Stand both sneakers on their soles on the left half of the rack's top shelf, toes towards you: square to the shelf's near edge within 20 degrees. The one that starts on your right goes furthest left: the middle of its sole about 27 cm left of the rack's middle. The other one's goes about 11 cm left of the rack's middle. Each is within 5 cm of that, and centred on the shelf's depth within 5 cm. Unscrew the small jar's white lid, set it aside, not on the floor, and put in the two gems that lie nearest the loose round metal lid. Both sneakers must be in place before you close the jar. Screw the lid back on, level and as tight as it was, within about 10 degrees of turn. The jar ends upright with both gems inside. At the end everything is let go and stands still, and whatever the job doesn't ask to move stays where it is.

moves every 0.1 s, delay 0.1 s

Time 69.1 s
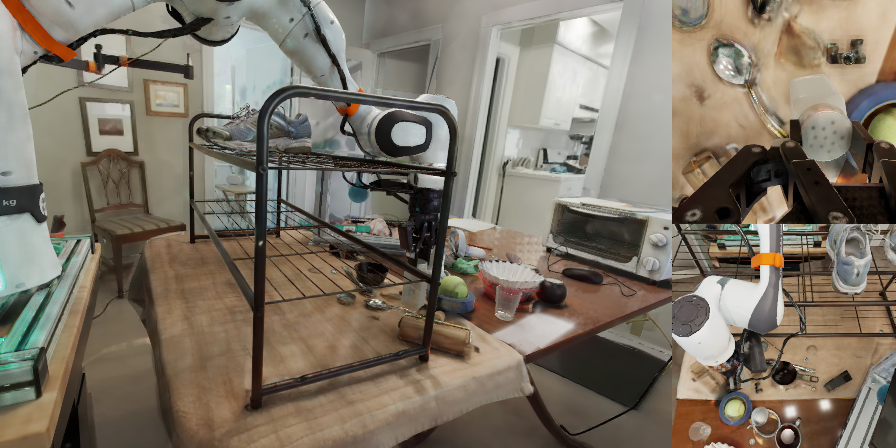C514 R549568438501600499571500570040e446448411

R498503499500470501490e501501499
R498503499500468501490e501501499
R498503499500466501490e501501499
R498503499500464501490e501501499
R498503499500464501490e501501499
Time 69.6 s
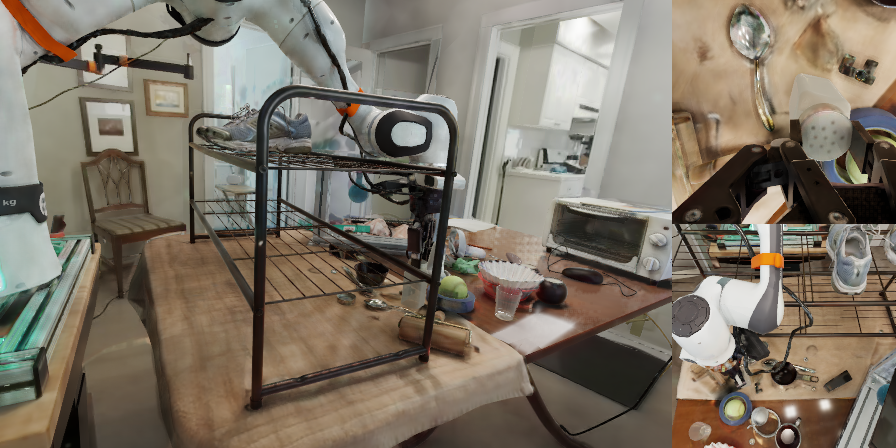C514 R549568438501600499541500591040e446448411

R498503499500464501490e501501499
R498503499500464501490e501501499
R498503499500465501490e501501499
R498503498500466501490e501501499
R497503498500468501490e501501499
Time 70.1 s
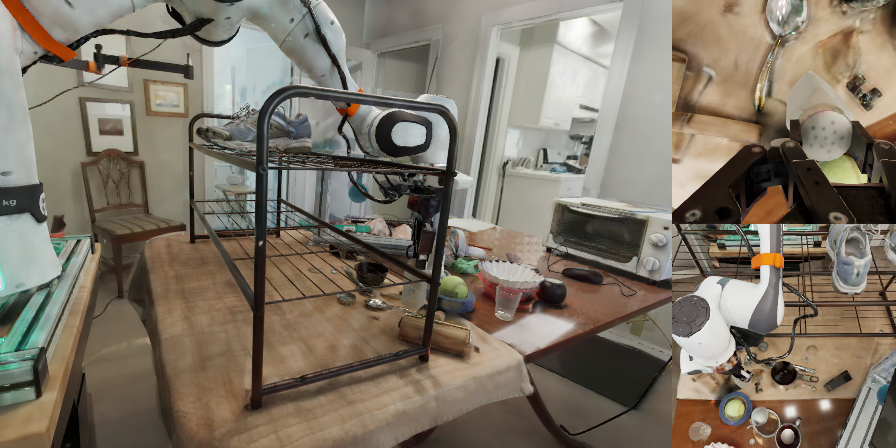C514 R549568439502600500492501600040e446448411

R497503498500470501490e501501499
R498503498500473501490e501501499
R498503498500476501490e501501499
R498503498500480501490e501501499
R498503498500484501490e501501499
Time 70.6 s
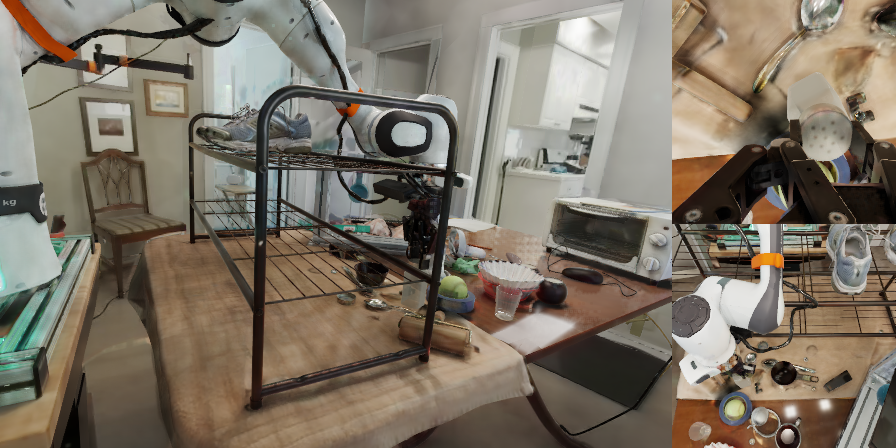C514 R549568439502600500463501593040e446448411

R498503498500489501490e501501499
R498503498500494501490e501501499
R498503498500497501490
R497503498
R497503498
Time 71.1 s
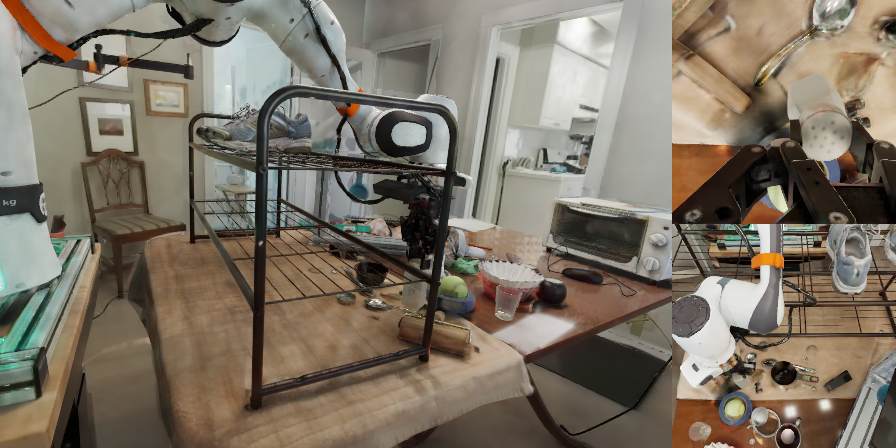C514 R550568439502600500456501590040e446448411

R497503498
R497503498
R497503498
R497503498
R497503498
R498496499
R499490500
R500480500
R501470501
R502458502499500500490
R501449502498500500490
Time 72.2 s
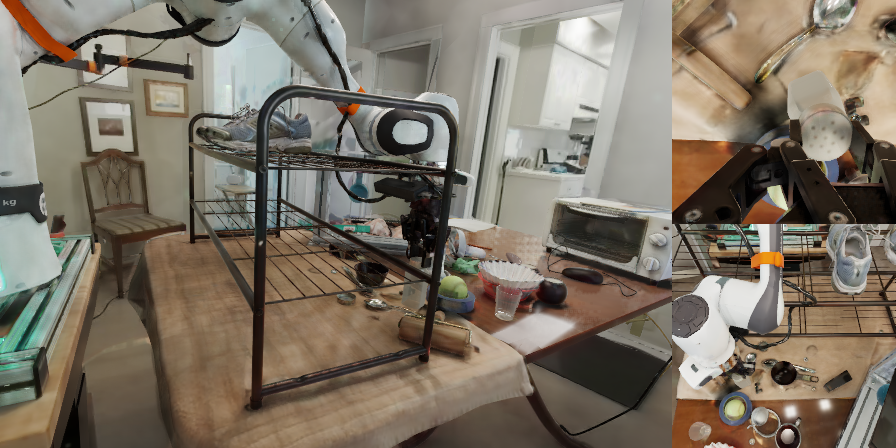C514 R551564439502600500454501589040e445446411

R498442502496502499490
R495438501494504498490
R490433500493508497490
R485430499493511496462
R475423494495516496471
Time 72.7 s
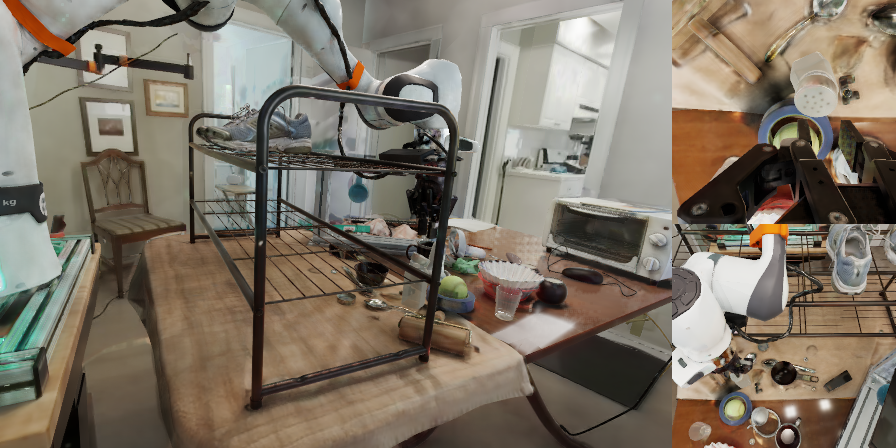C514 R553546441506600495456507590020e442439411

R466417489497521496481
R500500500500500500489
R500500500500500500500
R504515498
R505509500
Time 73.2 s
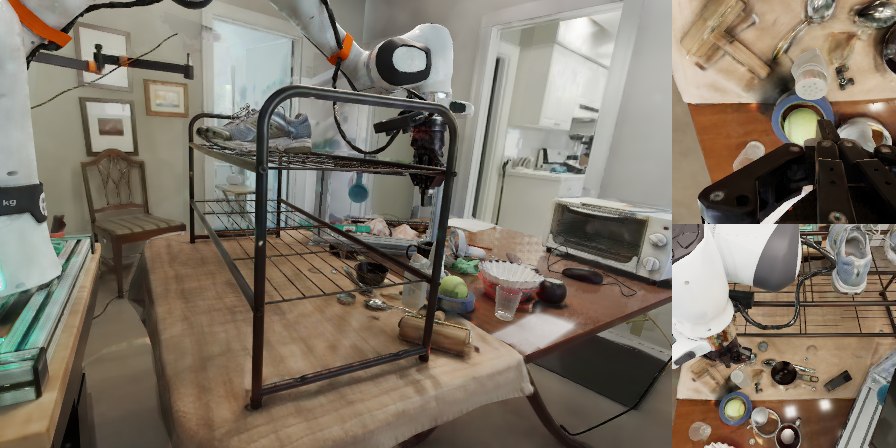C514 R550537440507599491463511592000e436432412

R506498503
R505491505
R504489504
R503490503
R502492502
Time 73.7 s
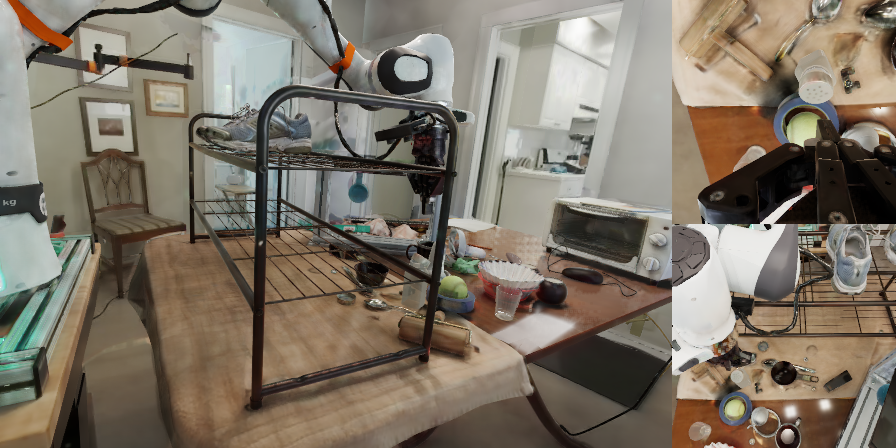C514 R552538440508599491463511592000e438435413

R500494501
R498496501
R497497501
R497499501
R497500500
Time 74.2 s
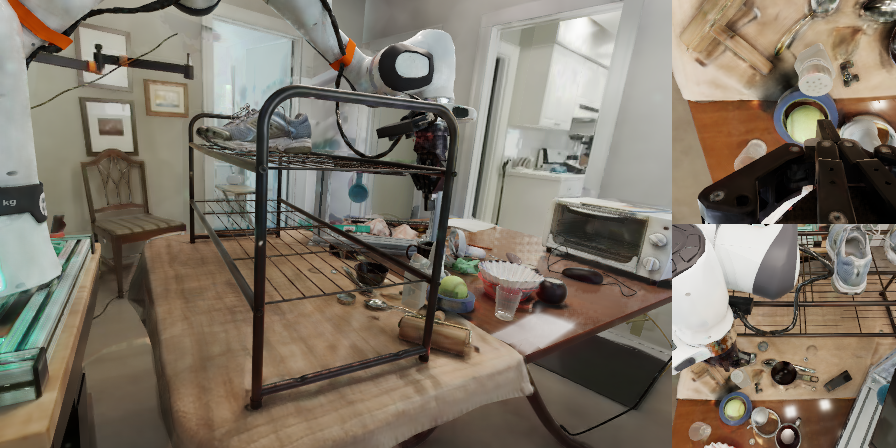C514 R552536441509599492464511593000e438434412

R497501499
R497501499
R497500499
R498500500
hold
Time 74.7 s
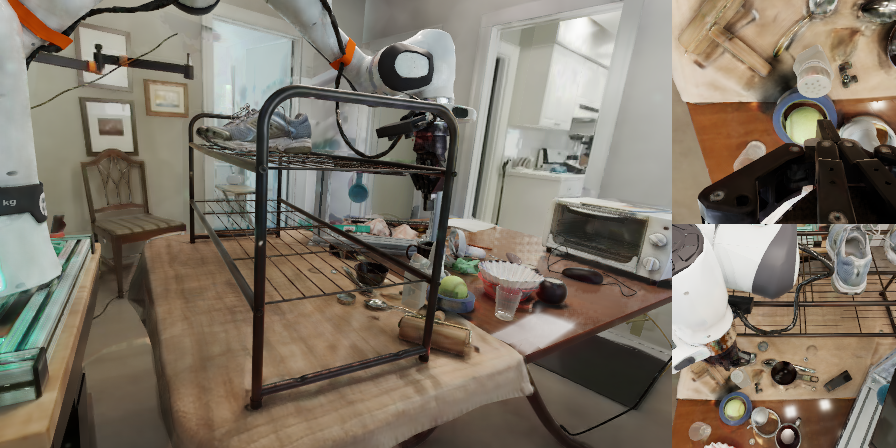C514 R552536441508599492464510593000e437434412

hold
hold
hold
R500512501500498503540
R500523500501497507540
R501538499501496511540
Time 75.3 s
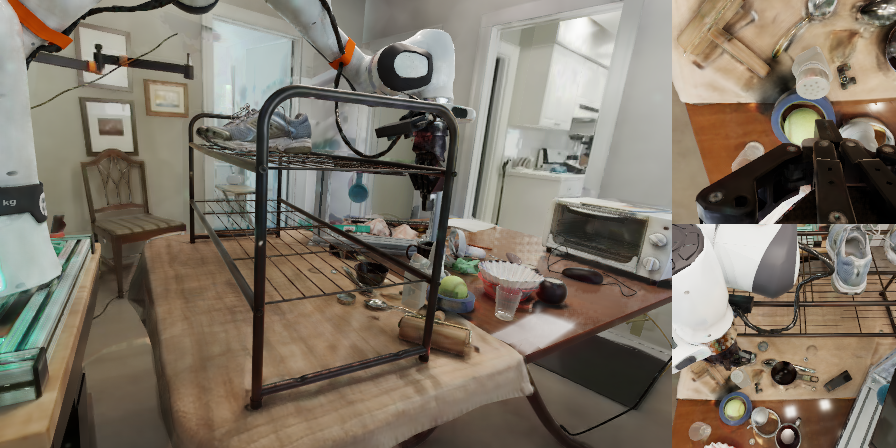C514 R550539441506600493462508592017e439437412

R503548499501495514540
R507552499501495515540
R510552500502495515534
R511544501501496511525
R510536502501498507516
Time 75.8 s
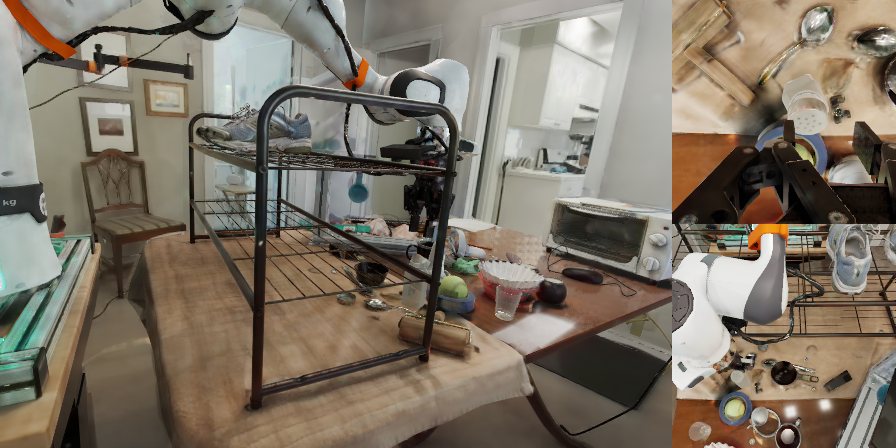C514 R549554440491599495456501590058e445446411

R508530503501499504506
R504525503
R503523502
R503522500
R504516500
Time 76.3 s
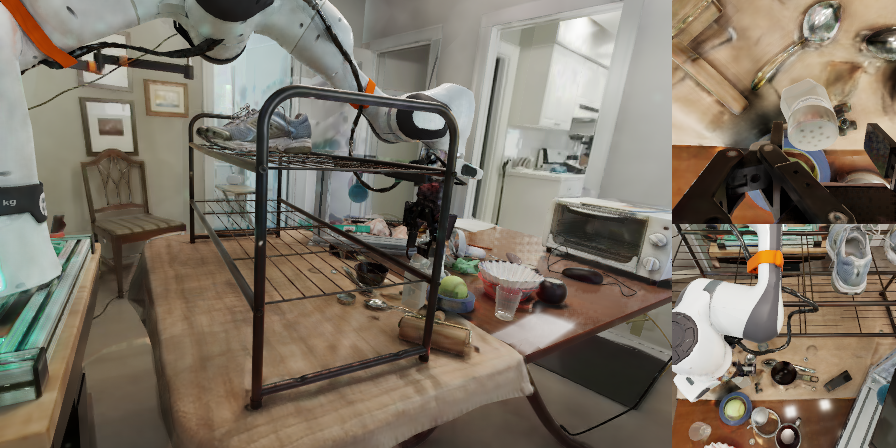C514 R549563440489599495455500589064e449455411

R506512500
R507508500
R507506501
R507506501
R507506501
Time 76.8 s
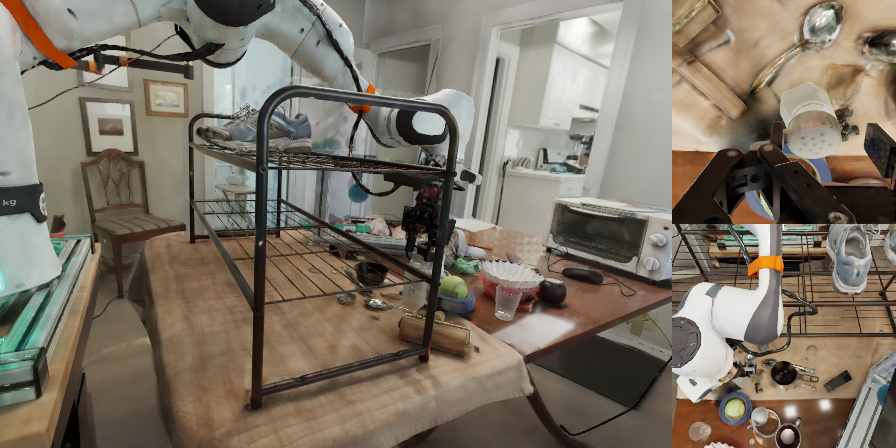C514 R549564440488599495455499589064e450457410

R506505500
R505503500
R502500501
R500497501
R498497501
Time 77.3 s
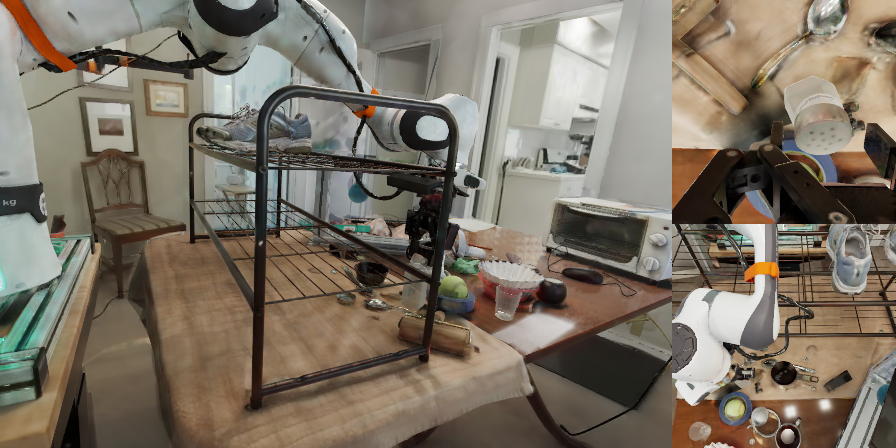C514 R551566440488599496455498589064e451460410

R498497500
R498499499
R498500499
R498500499
hold
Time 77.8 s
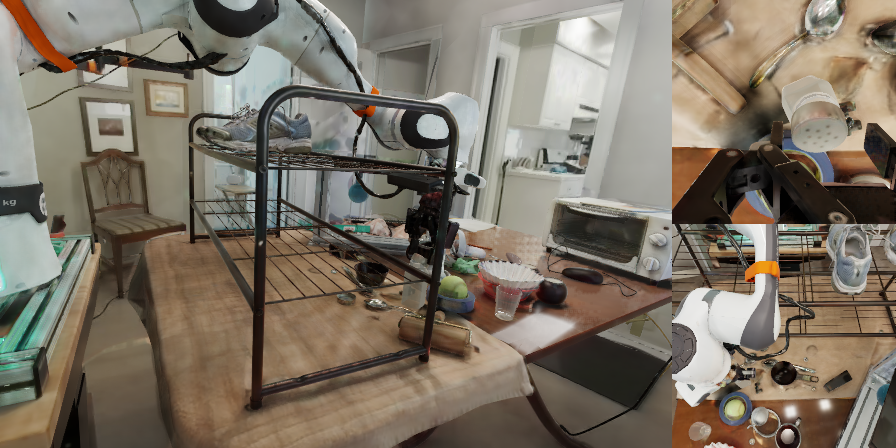C514 R551566440488599496455498589064e451460410

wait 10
R500500497498500499495
R501502495497500499495
R501501494497500499489
R502501495497500499493
R502500495497500499495
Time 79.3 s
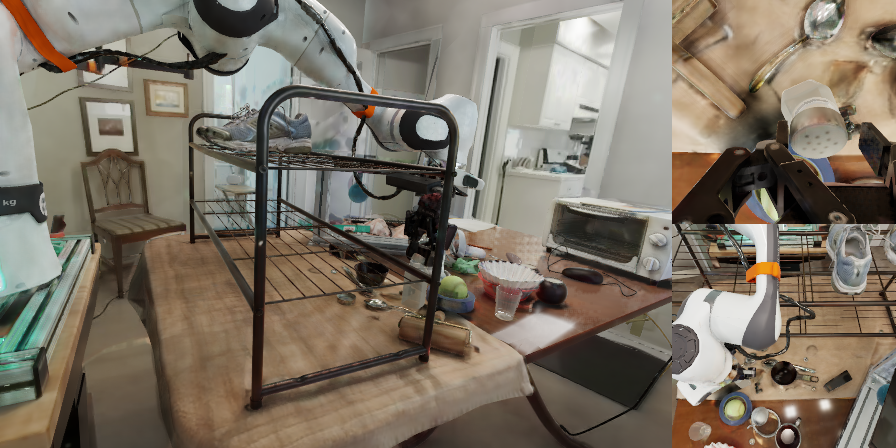C514 R550566440487599495456499590051e451460410

R502500496
R502500496
R503500495
R502500496
R502501497
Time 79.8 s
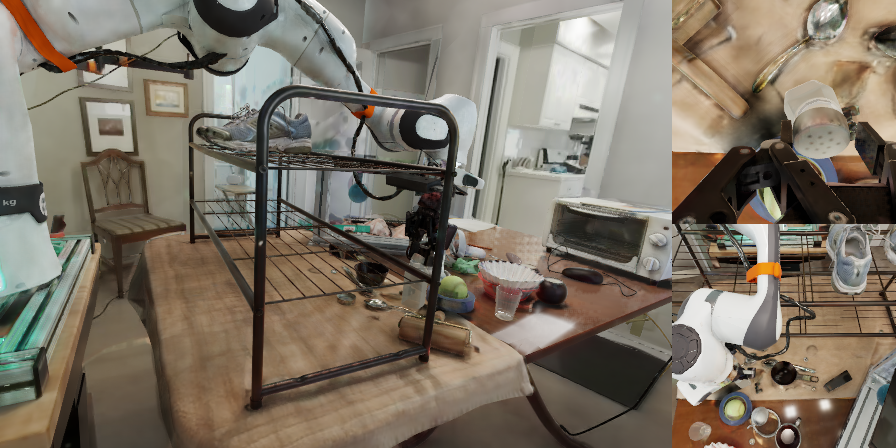C514 R551566439488599493456501590052e451460410

R501501499
hold
R500501500500499500460
R500502500500499500460
R500502500500500500460
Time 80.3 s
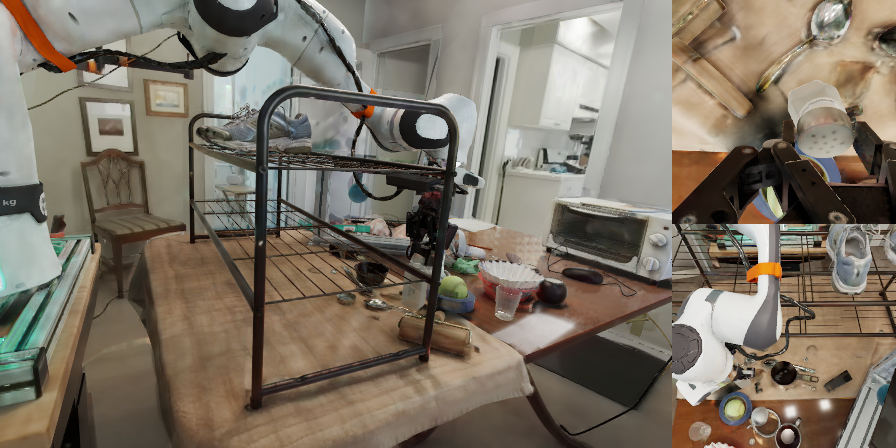C514 R551566439488599493455501589041e451460410

R500501500500500500460
R500501500500500500460
R500501500501500500460
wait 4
R501498500
R502494501
R503490502
R504486502
R504479503501500499490
R504472503502500498490
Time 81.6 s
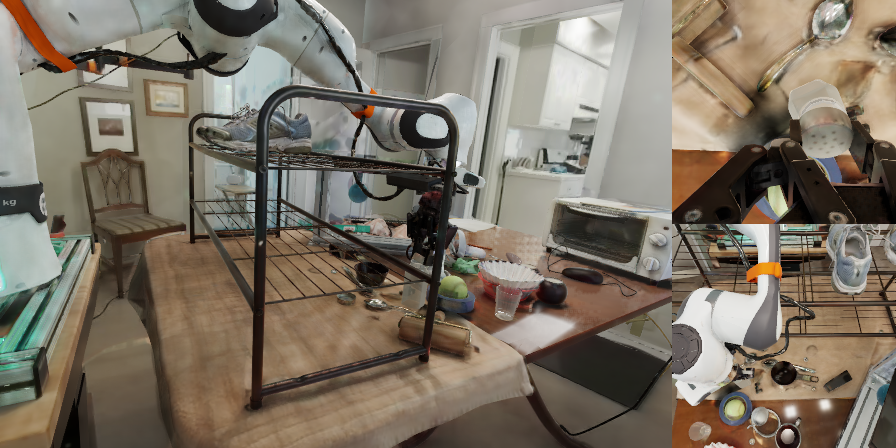C514 R552564439489599493455502589040e450459410

R503470503
R501470503502499498490
R498477502
R495484502
R495489501
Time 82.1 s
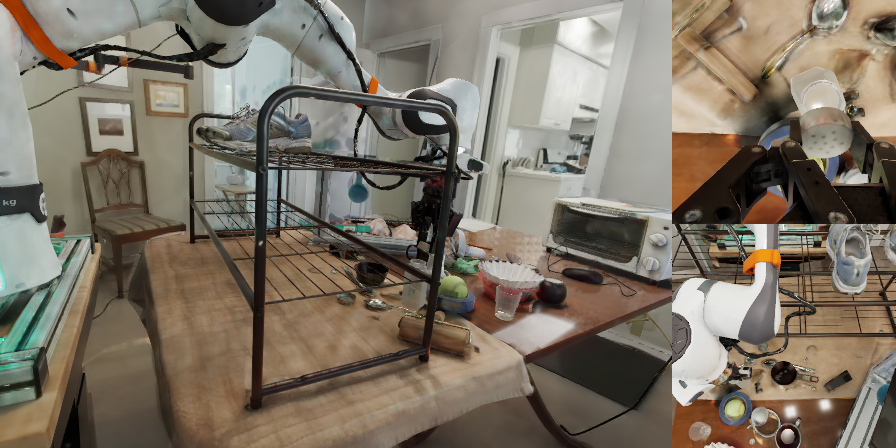C514 R553558440491599494456501590040e450456410

R496492501
R497493501
R498492501
R499492501
R500494501
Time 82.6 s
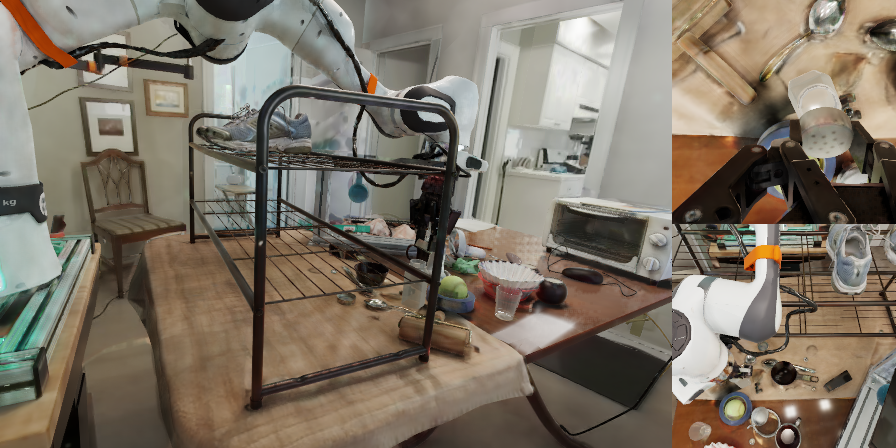C514 R552557440491599494455501589040e449454410

R500497500
hold
R501502500
R501502500
R501502501
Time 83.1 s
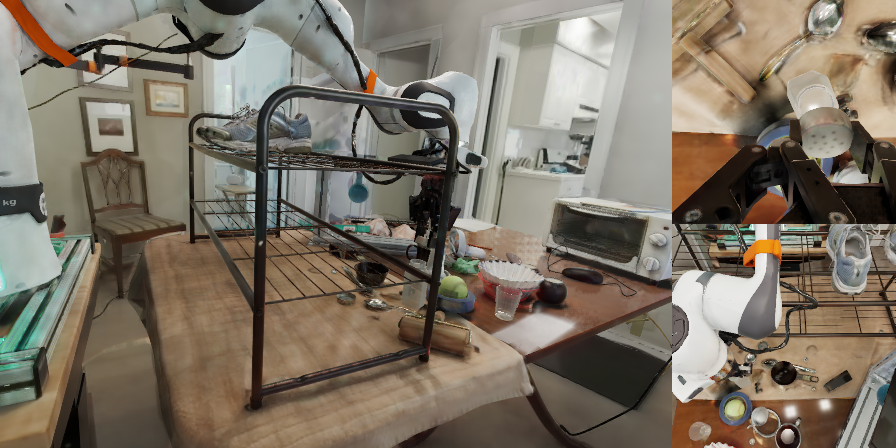C514 R552556440491599495455501589040e448452410

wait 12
R499488500503502500490
R496475499506503499490
R490458498510505499490
R482445497513506500490
R474437496515507500490
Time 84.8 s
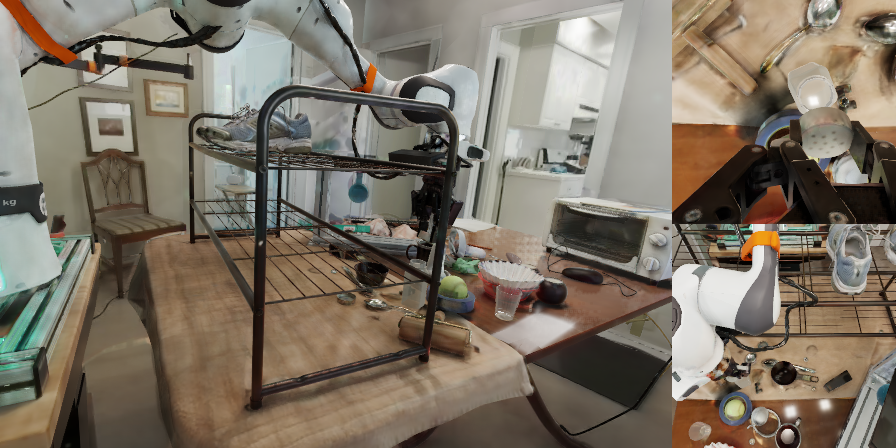C514 R553549440494600499457498590040e446446408

R469435495516507499490
R462431494516507497490
R456429493517507495490
R448426492515507493490
R442425491514507491490
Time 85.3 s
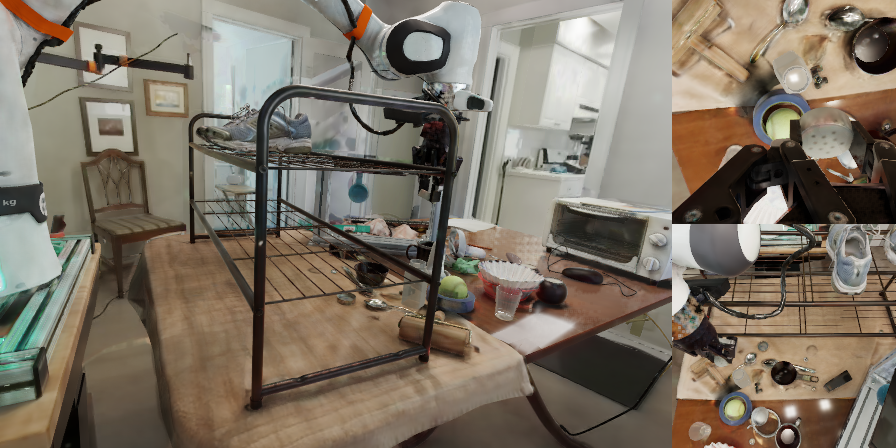C514 R547521436505599516465486593040e431421399

R433429487511507488490
R427434483509507486490
R416454476503507484490
R408471470497506483490
R409493471494503484490
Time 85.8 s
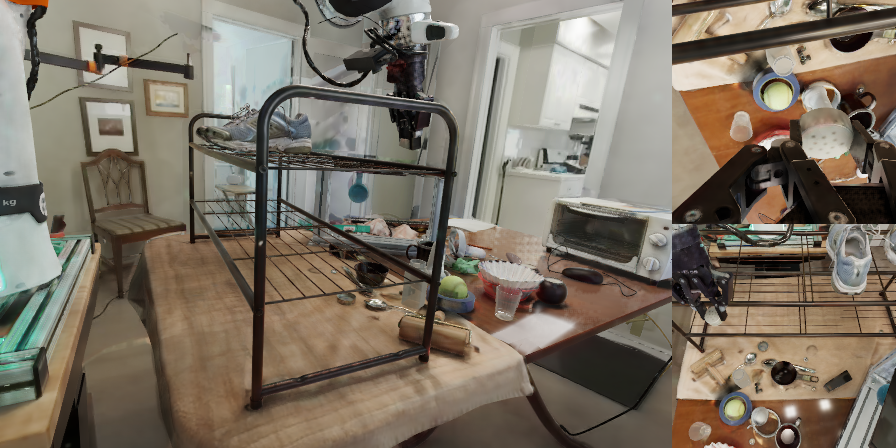C514 R531502430525595518469490594040e409403387

R414507474493501485490
R432515481496500489490
R449517488498500493490
R469516492500500496490
R483515494
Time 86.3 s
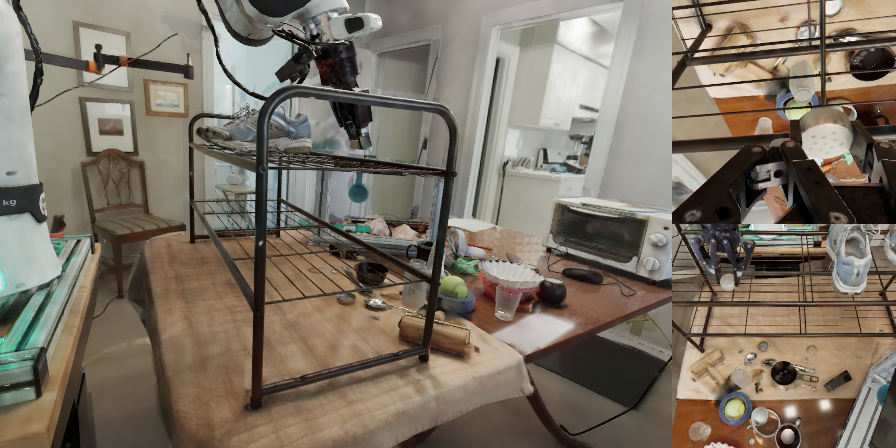C514 R510507423538592511467502594040e392396374

R492509496
R495504498
R497500499
R498499499
R498499499
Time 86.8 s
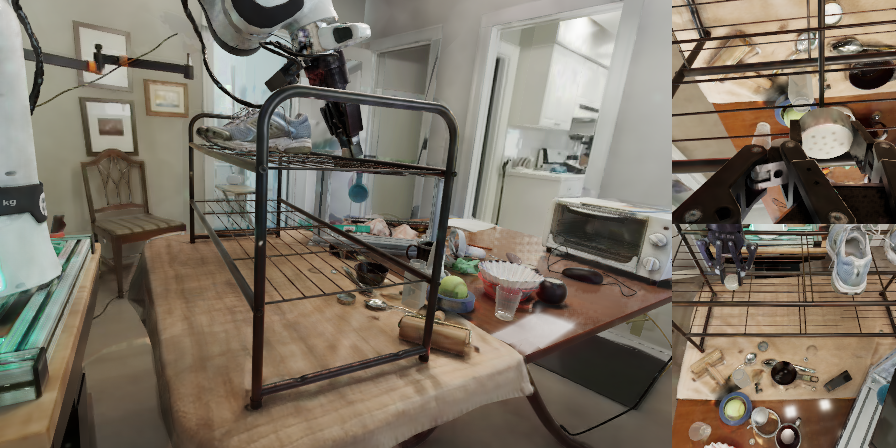C514 R508509423539592512466502594040e391396373

R498499498
R498499498
R498499499
R499499499
R499498500
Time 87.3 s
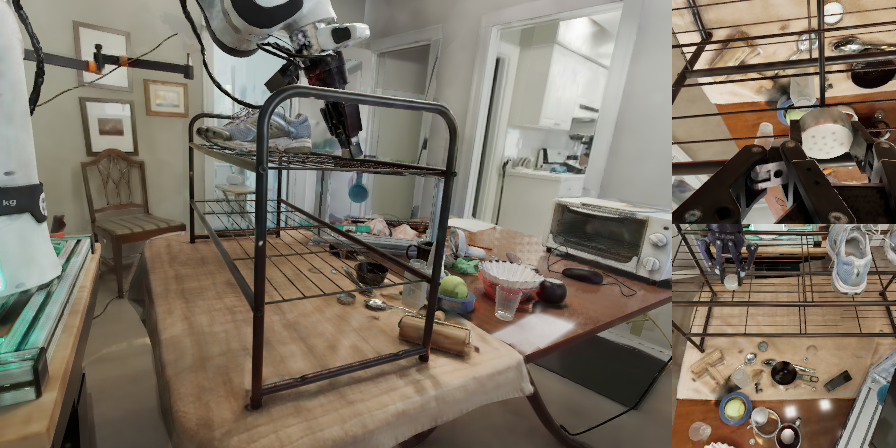C514 R508510422539591511468502595040e390396373

R499498500
hold
hold
hold
hold
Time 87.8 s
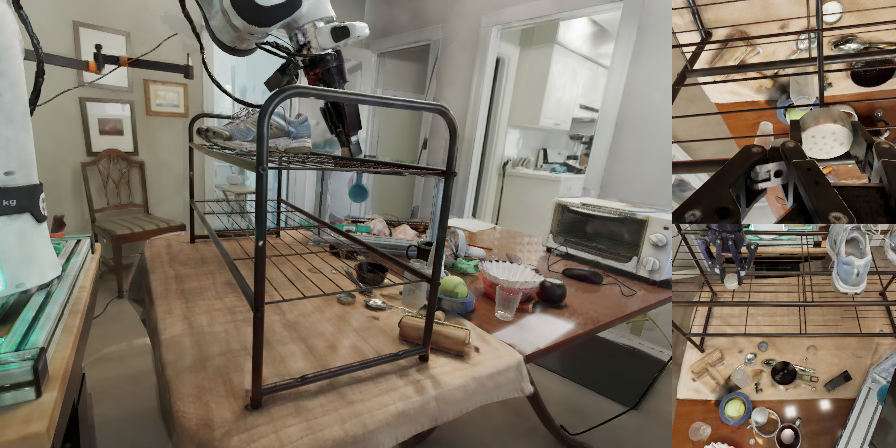C514 R508509422539591512468502595040e390396373

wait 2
R501503499
R502506498
R502507499
R503508499
R504507500
R505506500
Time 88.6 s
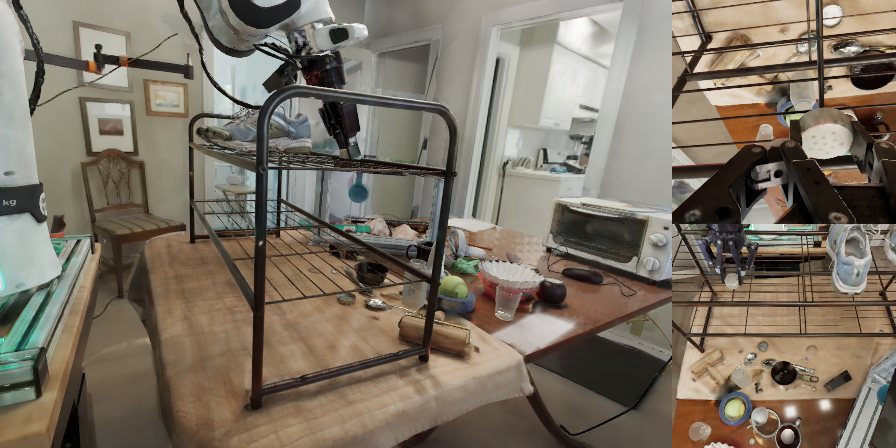C514 R507510422539591511468502595040e390396373

R505505500500500500515
R505505500500500500515
R505504500500500500515
R504503500500500500509
R504501500
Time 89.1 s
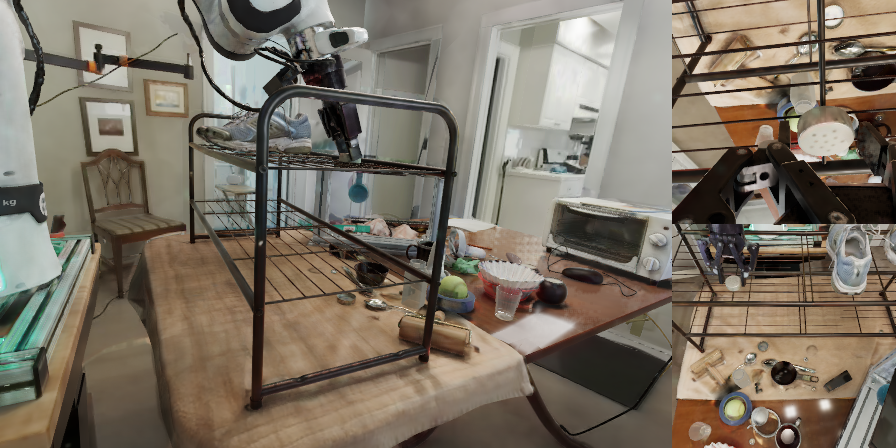C514 R507512422539591511468502595056e391396374

R503499500
R503498500
hold
hold
hold
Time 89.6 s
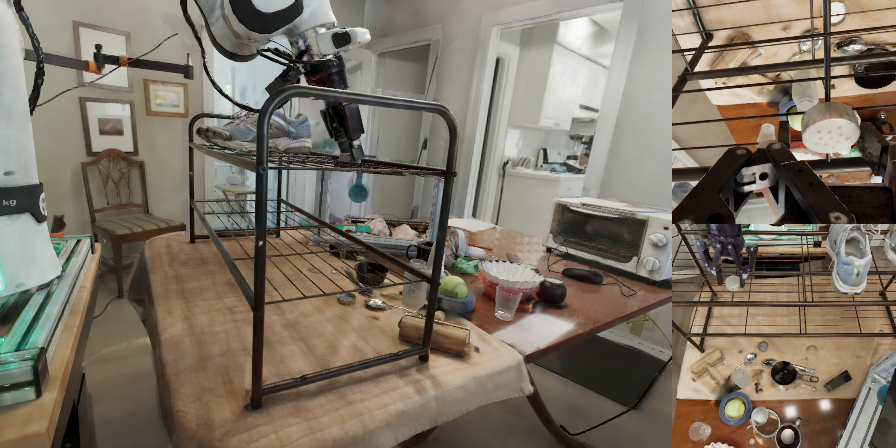C514 R509511422540591511469502595056e392396374

R498501501
R498488501
R499475502
R506470522503497512500
R511468541506494525500
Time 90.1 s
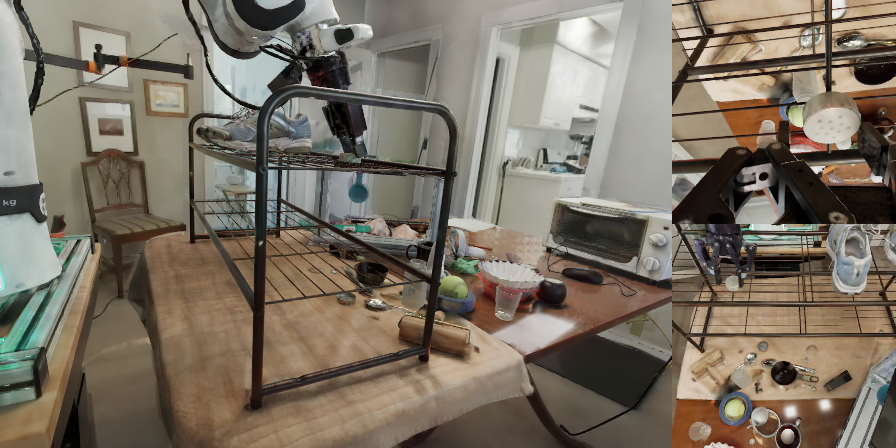C514 R510508422538592512469501595056e394397376

R517477562512490534500
R524489574516488537500
R533511576517486535495
R540529574516485532495
R542545568513484528493
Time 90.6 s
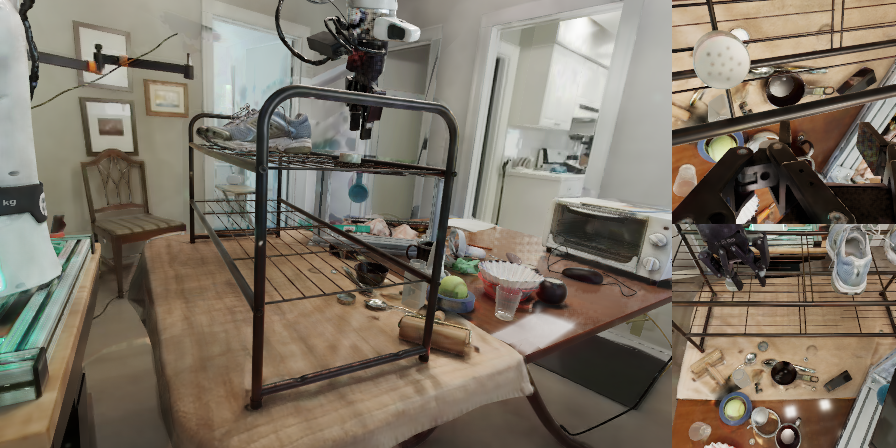C514 R513501448493593537464463586051e409404388

R541554563512484524500
R535558557509486520494
R529558551507489516500
R522553542504493514500
R517548535503496512500
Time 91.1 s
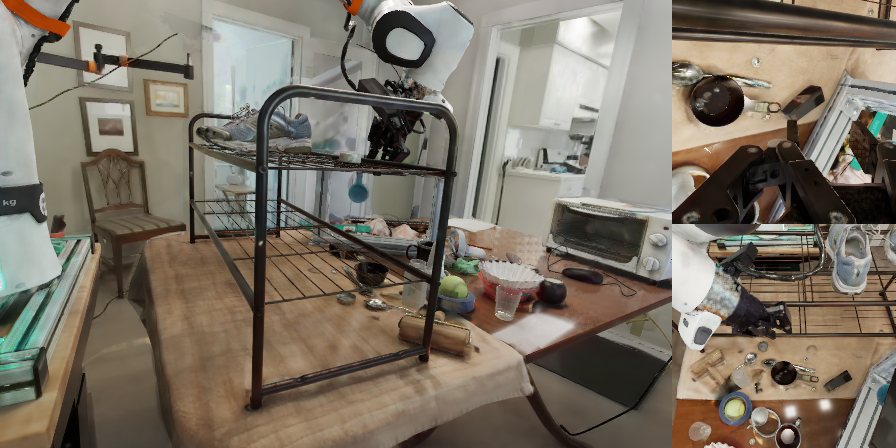C514 R523522469465582545462444573044e437429405

R513546527500501511500
R509545522498504512500
R504546517494509513494
R500547514491512515494
R495547510488515516495
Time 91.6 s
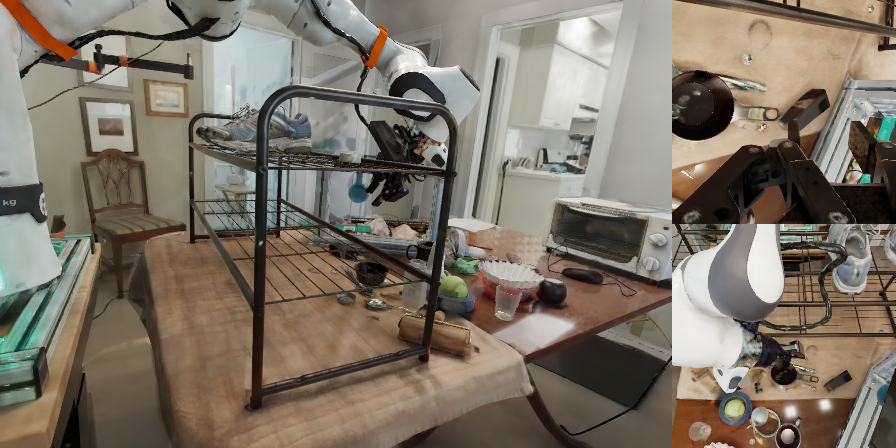C514 R524542479456578544469441574038e447450410

R492547507485517517500
R488545503482520517500
R485543501480522517500
R482540500478523517500
R481537499476524516500
